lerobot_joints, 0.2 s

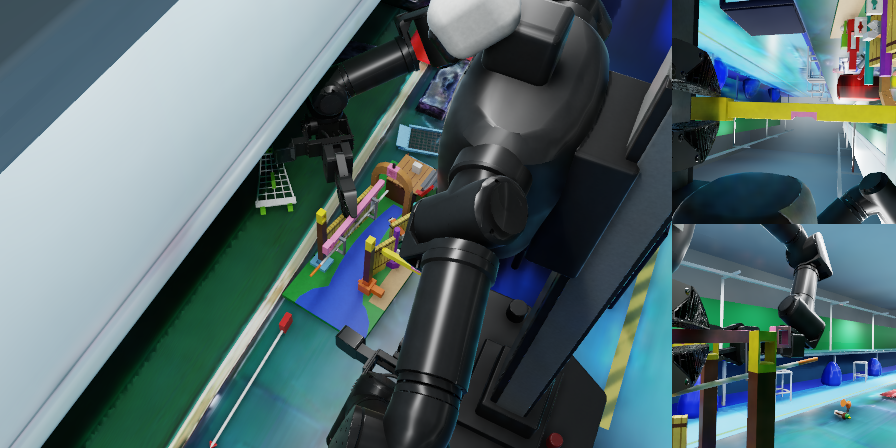R joints -52 -19 73 -62 -65 71 81, 246 55 198, -64 77 2, 0 2 -100, 12. L joints 46 76 -23 -116 83 23 -58, 6 119 188, -11 -99 0, 0 0 100, 20. Camera -68 731 1265, 26 -50 -83, -89 -46 0
{"right_j1.pos": -52.1, "right_j2.pos": -18.8, "right_j3.pos": 73.4, "right_j4.pos": -62.4, "right_j5.pos": -64.6, "right_j6.pos": 70.7, "right_j7.pos": 81.0, "right_grip.pos": 13, "left_j1.pos": 45.9, "left_j2.pos": 76.1, "left_j3.pos": -23.5, "left_j4.pos": -116.5, "left_j5.pos": 82.6, "left_j6.pos": 23.4, "left_j7.pos": -58.2, "left_grip.pos": 21}

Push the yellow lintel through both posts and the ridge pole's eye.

{"right_j1.pos": -52.1, "right_j2.pos": -19.2, "right_j3.pos": 75.0, "right_j4.pos": -61.3, "right_j5.pos": -63.1, "right_j6.pos": 68.9, "right_j7.pos": 83.4, "right_grip.pos": 0, "left_j1.pos": 45.9, "left_j2.pos": 76.1, "left_j3.pos": -23.5, "left_j4.pos": -116.5, "left_j5.pos": 82.6, "left_j6.pos": 23.4, "left_j7.pos": -58.2, "left_grip.pos": 9}
